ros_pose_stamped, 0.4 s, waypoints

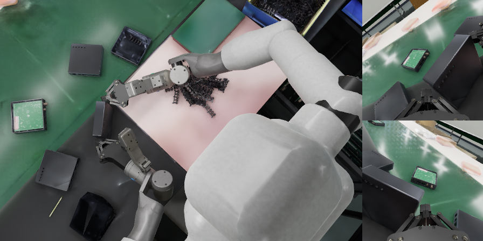R 477 55 87, 52 84 -16, 83 -46 32, 0. L 394 165 91, 95 15 -29, -1 -87 -49, 0. Camera 132 68 1154, 11 -12 -99, -73 -68 0
right_pose: {position: {x: 0.4773, y: 0.0550, z: 0.0865}, orientation: {x: -0.595, y: -0.474, z: -0.611, w: 0.218}}
right_gripper: {position: 0.0000}
left_pose: {position: {x: 0.3936, y: 0.1647, z: 0.0909}, orientation: {x: -0.788, y: 0.152, z: -0.561, w: 0.204}}
left_gripper: {position: 0.0000}

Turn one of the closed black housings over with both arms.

right_pose: {position: {x: 0.4739, y: 0.0570, z: 0.0864}, orientation: {x: -0.596, y: -0.477, z: -0.607, w: 0.221}}
left_pose: {position: {x: 0.3924, y: 0.1623, z: 0.0875}, orientation: {x: -0.792, y: 0.152, z: -0.556, w: 0.203}}
